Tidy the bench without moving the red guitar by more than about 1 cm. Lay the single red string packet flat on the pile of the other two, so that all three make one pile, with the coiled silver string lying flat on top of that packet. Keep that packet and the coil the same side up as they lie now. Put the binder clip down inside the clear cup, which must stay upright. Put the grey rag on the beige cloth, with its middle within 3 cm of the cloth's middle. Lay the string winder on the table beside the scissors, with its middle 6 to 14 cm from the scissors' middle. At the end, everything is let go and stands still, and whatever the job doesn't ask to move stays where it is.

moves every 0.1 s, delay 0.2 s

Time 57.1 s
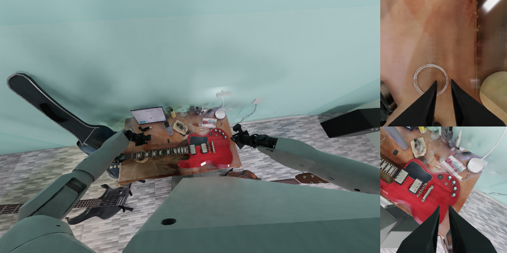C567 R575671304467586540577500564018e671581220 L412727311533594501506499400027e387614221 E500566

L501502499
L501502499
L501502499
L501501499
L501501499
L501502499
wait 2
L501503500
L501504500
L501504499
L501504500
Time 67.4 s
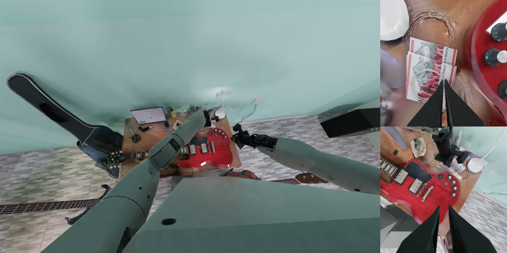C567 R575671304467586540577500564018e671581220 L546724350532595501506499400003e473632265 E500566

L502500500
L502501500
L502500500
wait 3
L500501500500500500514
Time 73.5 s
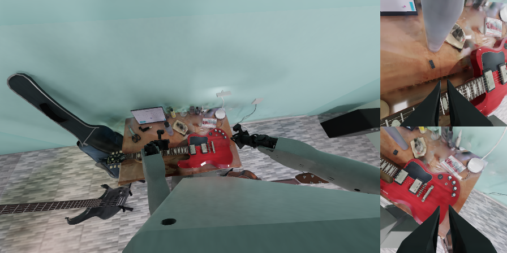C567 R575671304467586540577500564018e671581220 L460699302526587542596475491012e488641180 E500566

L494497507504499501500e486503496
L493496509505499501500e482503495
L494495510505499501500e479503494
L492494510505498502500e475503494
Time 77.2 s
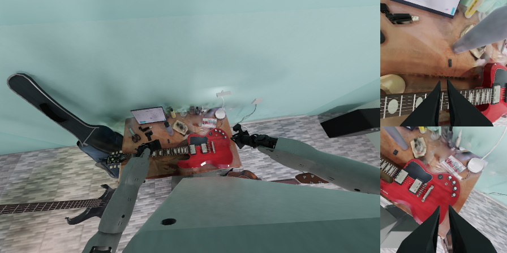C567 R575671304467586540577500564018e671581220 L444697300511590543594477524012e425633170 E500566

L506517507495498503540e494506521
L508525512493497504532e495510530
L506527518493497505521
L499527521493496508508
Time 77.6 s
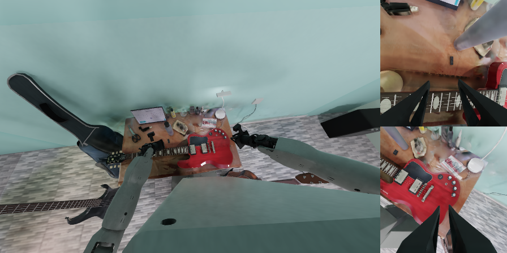C567 R575671304467586540577500564018e671581220 L448703299508593537594481527063e426634173 E500566

L508526517493496505500e511514533
L513525512493498503500e506510530
L506521511494499503500
L494519513495498506500
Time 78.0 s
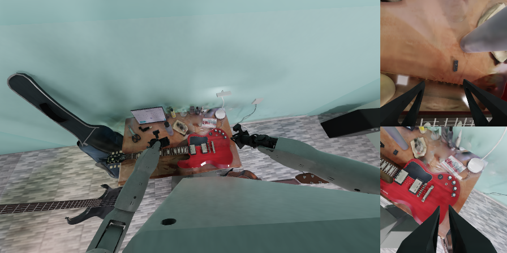C567 R575671304467586540577500564018e671581220 L451714304500596527594491533077e429639185 E500566

L501515508497498503500
L507509507498499501500e497502514
L505504504e492500510
L498501503
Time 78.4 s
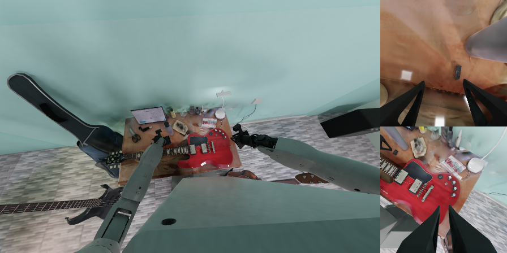C567 R575671304467586540577500564018e671581220 L450720307494598520593498536077e431641193 E500566

L490499504
L495500501
L498501501
L498501501
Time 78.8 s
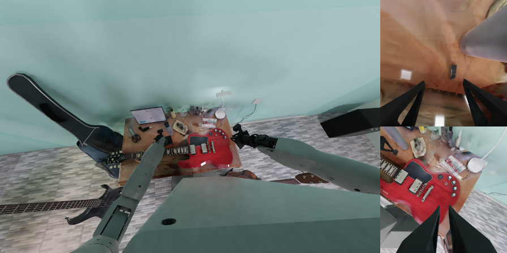C567 R575671304467586540577500564018e671581220 L452721307495598519593498536077e430641195 E500566

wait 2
L500505502499501500500
L500508504
L500510506498501500500
L502510507497501500500e492500517
L502509506e489498516
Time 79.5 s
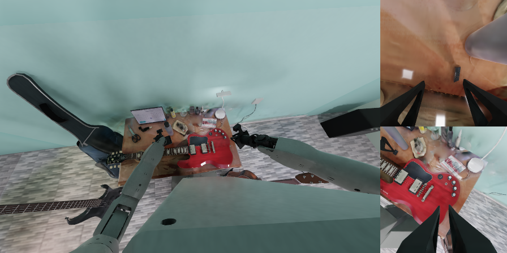C567 R575671304467586540577500564018e671581220 L450723308494598518593500536077e429641196 E500566

L499506507
L493505507
L497507503
L500507501e490497507
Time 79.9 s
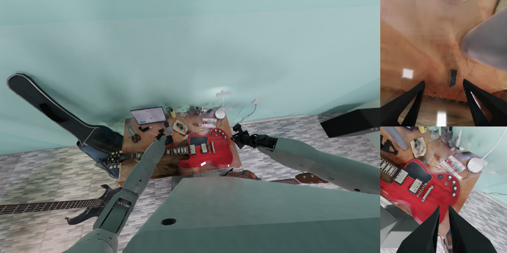C567 R575671304467586540577500564018e671581220 L452726309494599515594500534077e427641201 E500566

L500506501e488497507
L498503503
L498505502
L498505501
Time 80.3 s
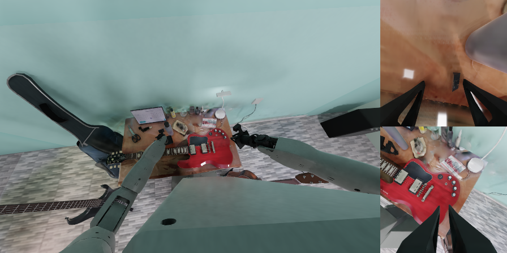C567 R575671304467586540577500564018e671581220 L451728309494599515594501534076e425640203 E500566

L498504501e495499503
L497504501e495499502
L498504501
L497504500
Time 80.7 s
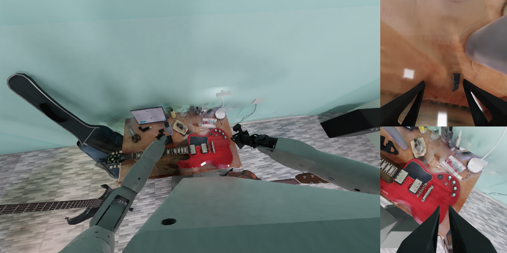C567 R575671304467586540577500564018e671581220 L451728309494599515594501534076e424640203 E500566

L498504500
L499504500
L499504500
L498504500
L498504500
L498504500
L498504500
L498504500
L498504500500499500460
L498504500500499500460
L500504500500500499460
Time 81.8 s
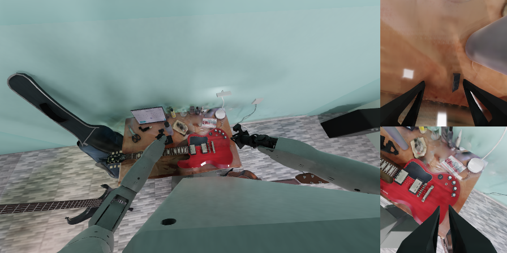C567 R575671304467586540577500564018e671581220 L451728310494599515594501534070e423640204 E500566

L501500501500500500460
L503499501501500499474
L506501500501500498488
L504500500500500499488
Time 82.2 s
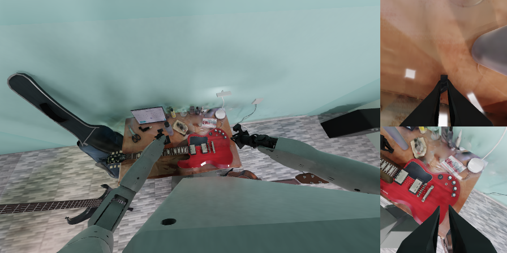C567 R575671304467586540577500564018e671581220 L449728310492598515594502534013e423639204 E500566

L503500500500500499488
L503500500
L503500501
L503500501
L502500500
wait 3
L500496500501500499490
L498492499
L496482497503501497490
L491475496504502497490e472487489
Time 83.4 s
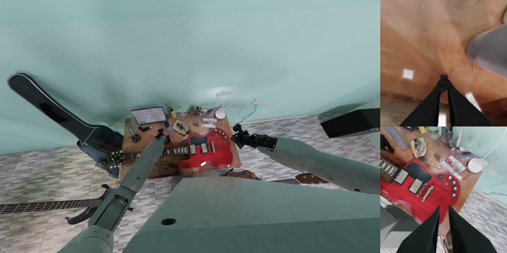C567 R575671304467586540577500564018e671581220 L451727310494599516594500534013e422639203 E500566

L487469491507504497490e459479484
L484466490509506498490
L488463484512510498490
L490463478513512497490
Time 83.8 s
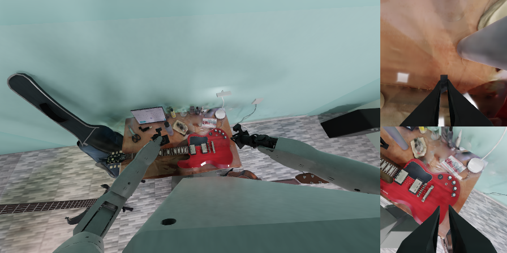C567 R575671304467586540577500564018e671581220 L451716309502597524595490531013e413634198 E500566

L495469479512511498490
L497477482510510499490
L502486488506513500490
L505490492503516501490
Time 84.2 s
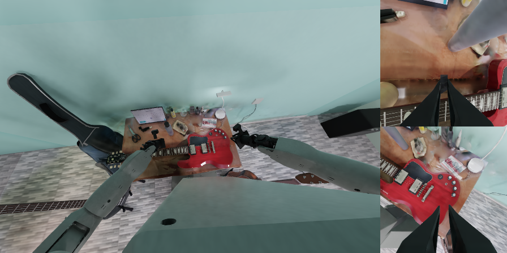C567 R575671304467586540577500564018e671581220 L449703302511591539597482515013e398622189 E500566

L507491495502521502490
L509490497503526502490
L514490497504531503490
L515491497504533503490
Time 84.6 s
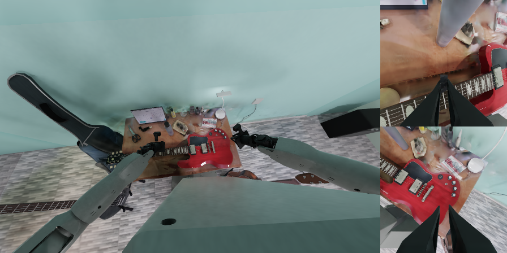C567 R575671304467586540577500564018e671581220 L455699298523589539597479490013e389614190 E500566

L516491500504530502490
L514491504504527502490
L512493506504523503490e490489532
L511495506504520502490e493492530
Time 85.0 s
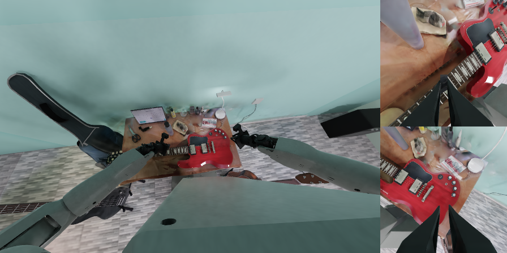C567 R575671304467586540577500564018e671581220 L464697294538588529583481448013e381607200 E500566

L514494508503519503490
L517495510503518505490
L529495512503522507490
L542495512503526507490
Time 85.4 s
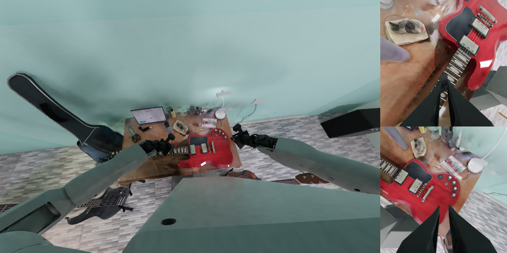C567 R575671304467586540577500564018e671581220 L471696294543589518565484426013e379605211 E500566

L552496515502532508490e525515565
L559494521503538510490e533512582
L560495529504544512490e539506599
L563495536505551514490e549500614
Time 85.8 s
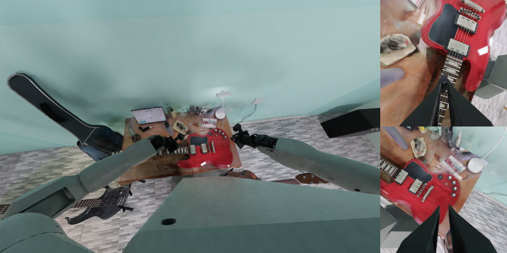C567 R575671304467586540577500564018e671581220 L482695295541591508544487411013e383609223 E500566

L560495551509557517490e556491625
L557495566513562520490e563483633
L548495586517569522490e569473640
L540494605521574525490e575465642
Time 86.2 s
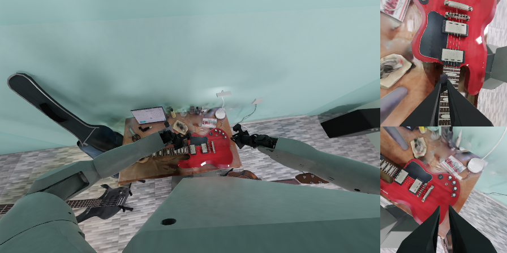C567 R575671304467586540577500564018e671581220 L493695298539592499522490403013e389611237 E500566

L532494621524579527490e581461640
L525494634526582530490e585458635
L517494640528583531490e586458625
L510493645529583532490e586460614
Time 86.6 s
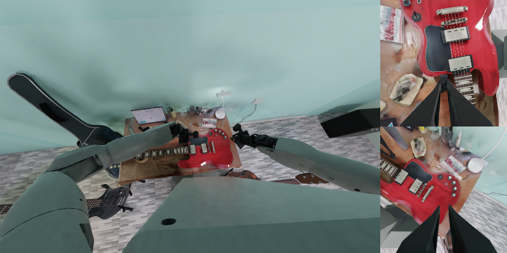C567 R575671304467586540577500564018e671581220 L502696308535594496494498400013e396610254 E500566

L503493642528579532490e582464599
L496493636527573531490e576470584
L490495629525565529490e568476567
L487496613521553524490e557482550
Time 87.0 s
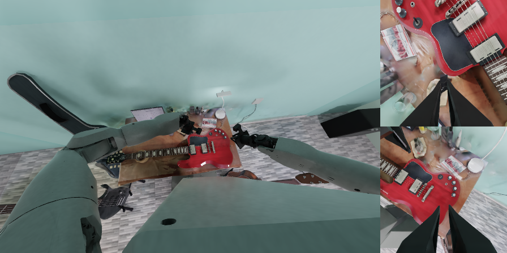C567 R575671304467586540577500564018e671581220 L506698327523597498450510414013e408606272 E500566

L481504596516543518490e545489533
L477512576512533513490e534496520
L478516556508523507490
L478521536505518506490
